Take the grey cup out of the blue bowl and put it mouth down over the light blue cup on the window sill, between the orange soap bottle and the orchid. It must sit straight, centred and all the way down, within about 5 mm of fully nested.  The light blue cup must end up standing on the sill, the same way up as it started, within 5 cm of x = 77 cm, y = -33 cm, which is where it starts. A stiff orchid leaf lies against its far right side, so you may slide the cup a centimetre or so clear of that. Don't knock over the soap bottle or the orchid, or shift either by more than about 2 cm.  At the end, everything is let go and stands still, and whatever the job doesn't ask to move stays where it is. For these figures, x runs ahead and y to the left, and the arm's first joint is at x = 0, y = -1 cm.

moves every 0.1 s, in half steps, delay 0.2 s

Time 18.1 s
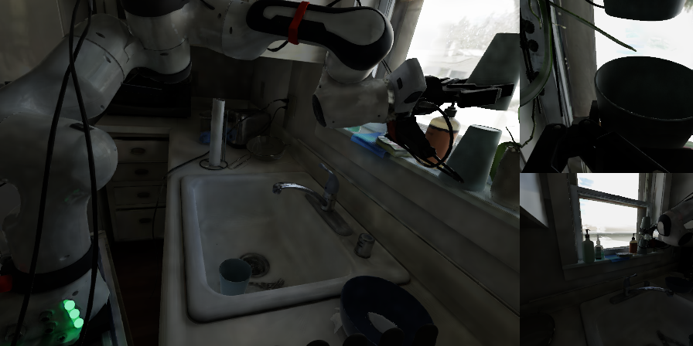C525 R618502384596474499500496600081e448499402

R535544492493498505490
R535544490493498507490
R531544489495498507490
R524542488495498507490
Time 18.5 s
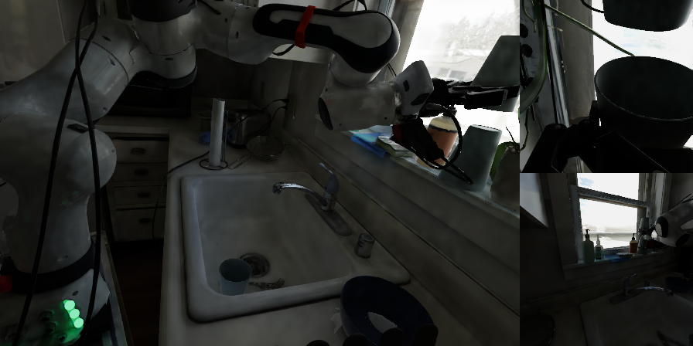C525 R621502385596473500500498600081e451500402

R520542489495498507490
R516542489495500507490
R516544489495500507490
R516544487495500507490
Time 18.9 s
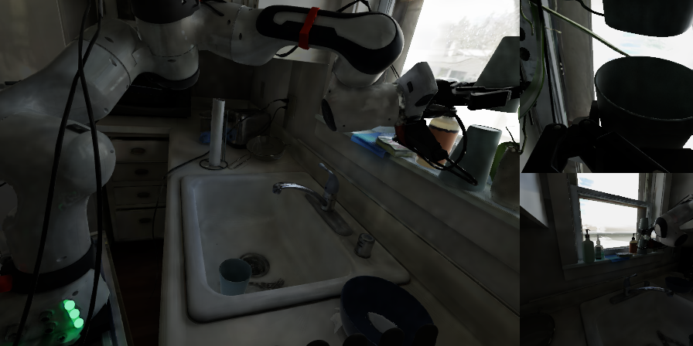C525 R623502385596473500500498600081e452501402

R514538488495500507490
R511526492497500505490
R506512497
hold
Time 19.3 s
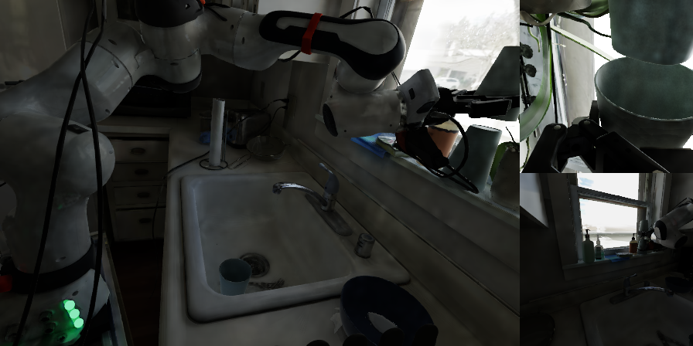C525 R624507383597475500499500600081e454503402

hold
R499498496
R499498496
R500506498
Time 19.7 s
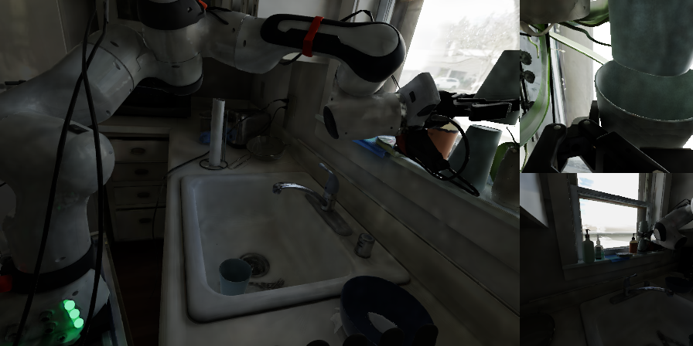C525 R625508384597476501499501600081e454504402

R500516498
R500524498
R500530498
R498532498
R496532499
R489532498502498498490
R483532497
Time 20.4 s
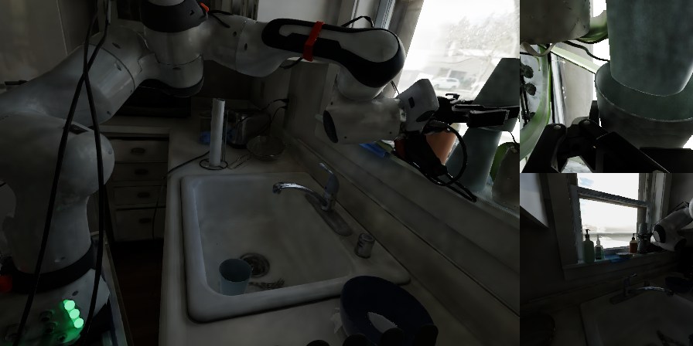C525 R625512384597477501499501600081e455505403

R477532496e483514519
R473534496501496496490
R472538501501496496490
R470544503501496496490
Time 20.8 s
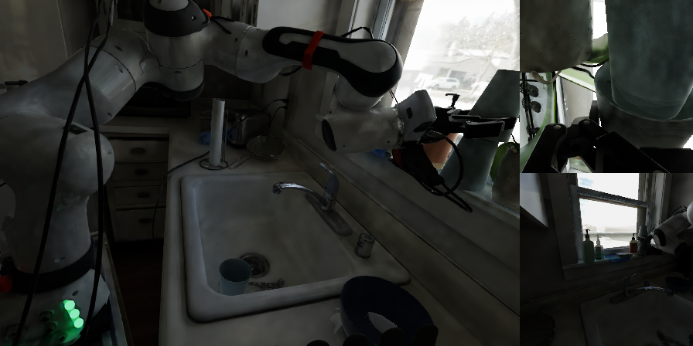C525 R625517383598478502498501600081e455507404

R472554502501494496490
R476562502501494496490
R480572499
R481572497
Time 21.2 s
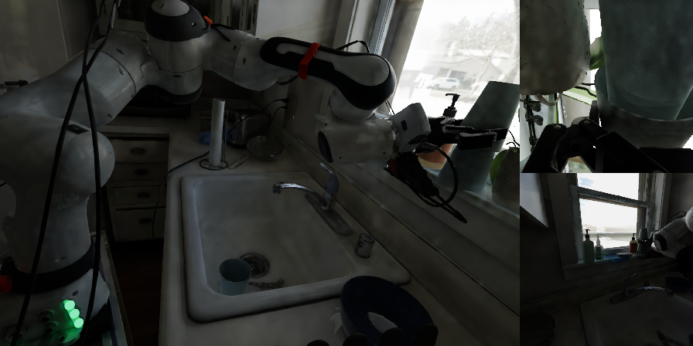C525 R624523384597477504496501600081e455509405

R483548495e492538524
R485534494501500494490e493538521
R487526494501500492490
R487518494501500492490
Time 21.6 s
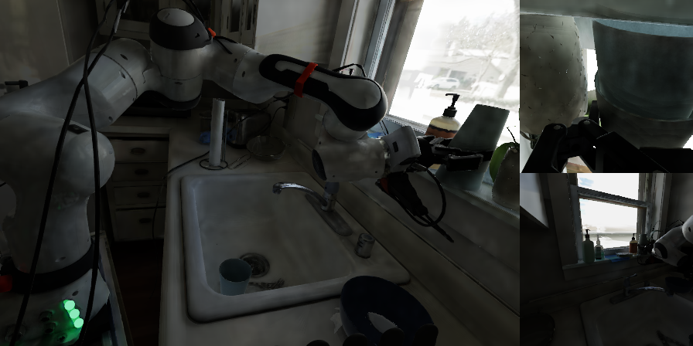C525 R623535384598479506494501600081e455513407

R487516494503502491490
R487514492503502493490
R487512492503502493490
R487506492503502491490e492518511
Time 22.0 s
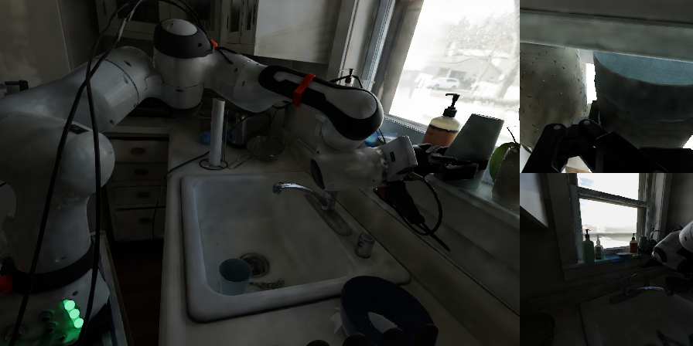C525 R623539384598479507493501600081e455517409

R487508492501502494490e492520511
R487514492501502494490
R487518492
R487518492
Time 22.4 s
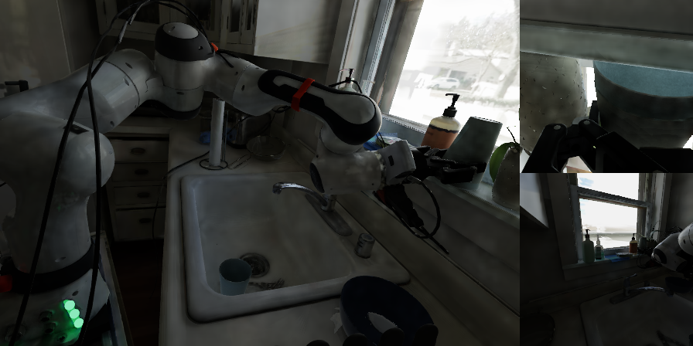C525 R623540384597478507493500600081e456519409

R487518492
R487516492
R487516492
R485516492
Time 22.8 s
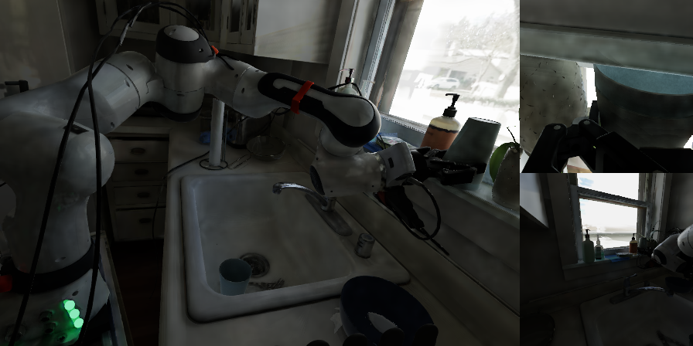C525 R623541384597477507493500600081e456520410

R485516492
R485516492
R485516492
R493508495500502498514
R500500500500502498506
R500500500500502498506
R498500500
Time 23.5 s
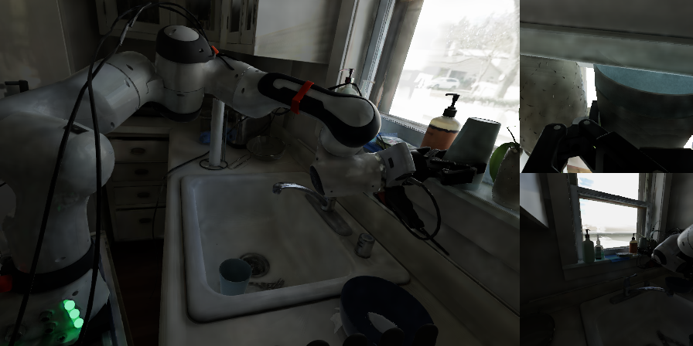C525 R623541384597477507493500600081e456520410

R488498498
R477498498
R453494495
R428492493e434498531
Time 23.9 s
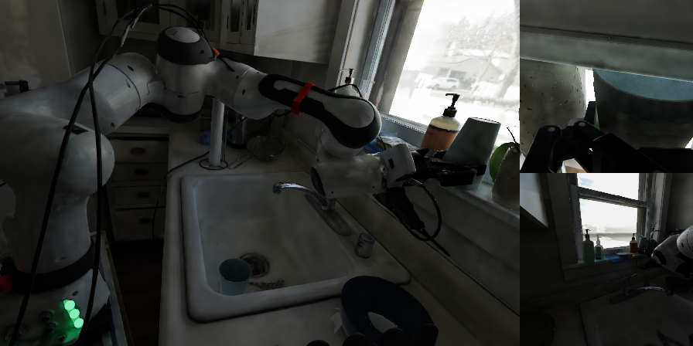C525 R624541384597477507493501600087e456521410

R408484493e415494538
R400474494
R406470495
R418468493
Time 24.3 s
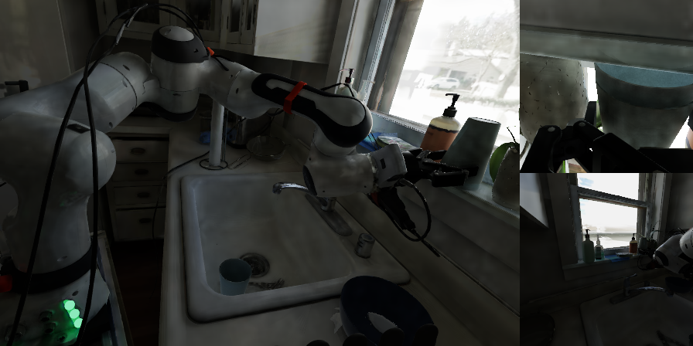C525 R618542384597478506493500600087e451521412

R432468491
R442470489
R450472490
R456472491
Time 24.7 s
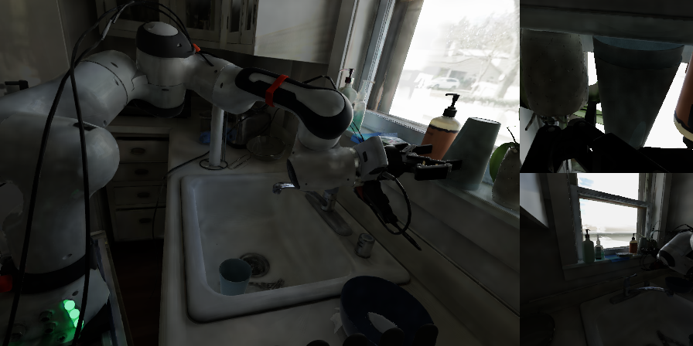C525 R609540384597478506494500600087e443520415

R456470493
R454464493
R461468494
R465474496e468486503
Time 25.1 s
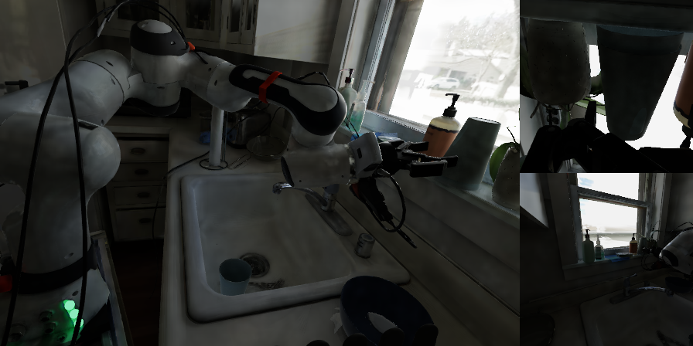C525 R606538384597478506494501600087e440519416

R471480497
R475482496
R477482496
R477482496
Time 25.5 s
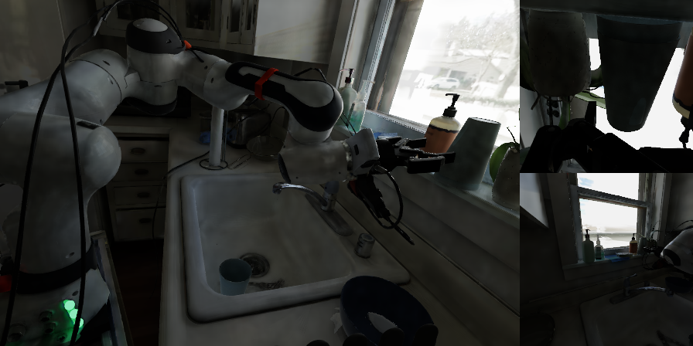C525 R604536384597478506494501600087e438519416

R479484497
R484490499
R492496499
hold
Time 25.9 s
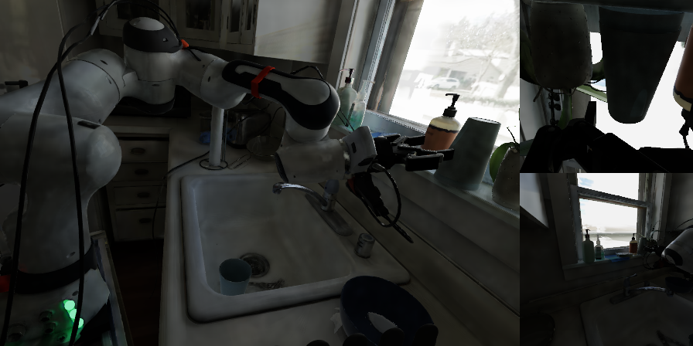C525 R602535383597476506494501600087e436518417

hold
R504498499
R504500499
R504500499
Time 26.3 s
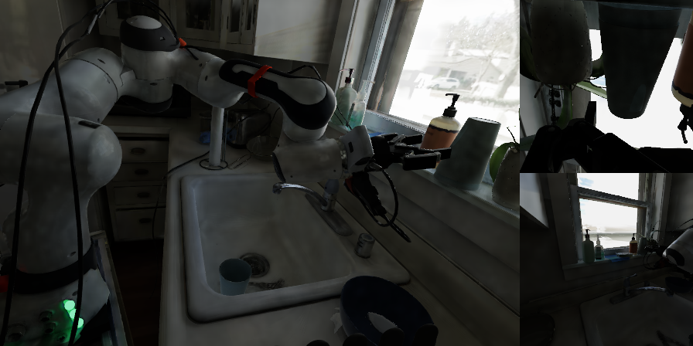C525 R601534383597476506494501600087e435518417

R504502499
R504502499
R504502499
R504502499
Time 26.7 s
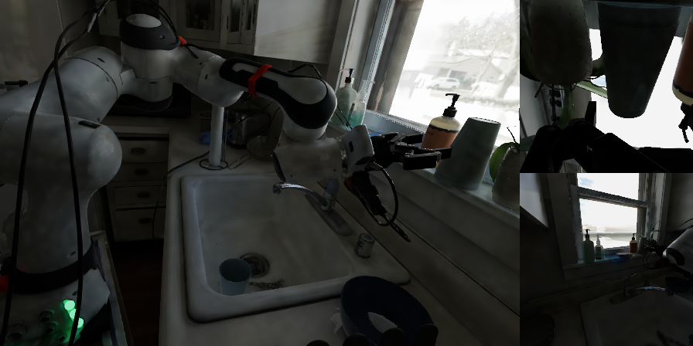C525 R601534383597476506494500600087e435517417

R504502501
R504502501
R504502501
R504502501
R504500501
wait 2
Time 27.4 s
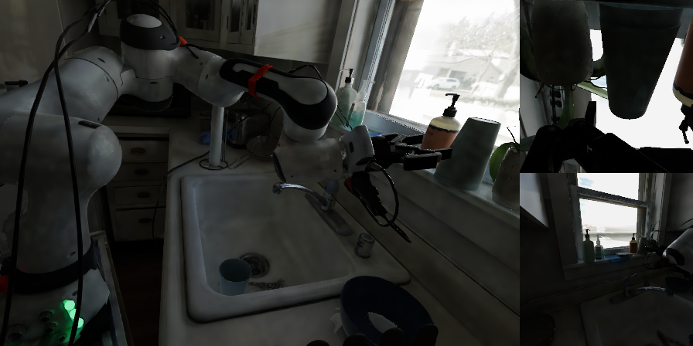C525 R601534383597476506494500600087e435517417

hold
hold
hold
hold
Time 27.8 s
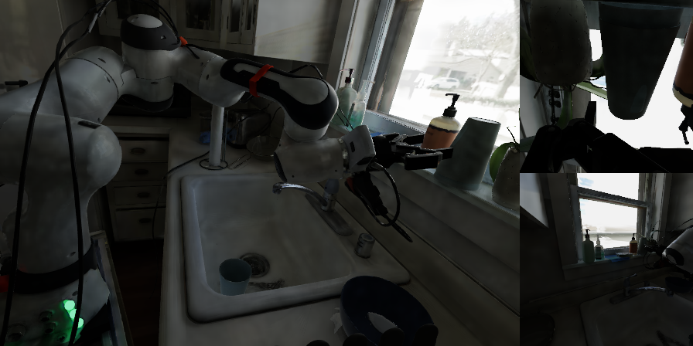C525 R602534383597476506494500600087e435517416

hold
hold
hold
hold
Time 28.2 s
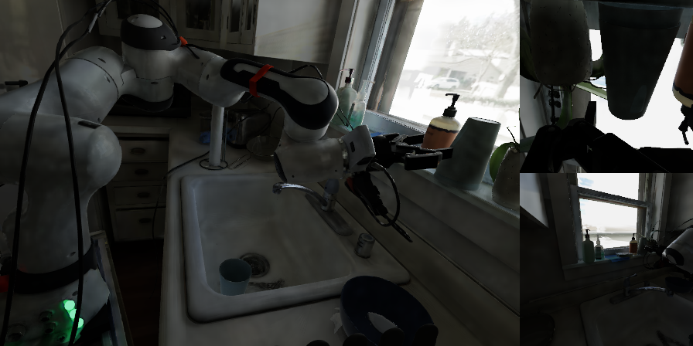C525 R602534383597476506494500600087e435517416

hold
hold
hold
hold
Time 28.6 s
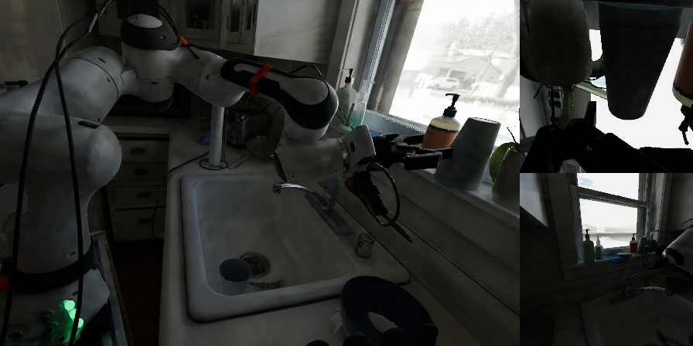C525 R602534383597476506494500600087e435517416

hold
hold
hold
hold
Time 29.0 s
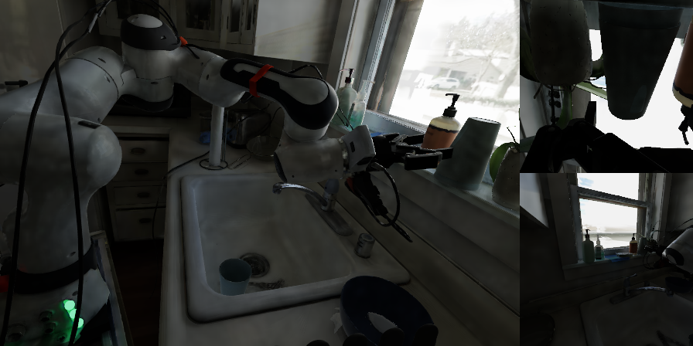C525 R602534383597476506494500600087e435517416

done
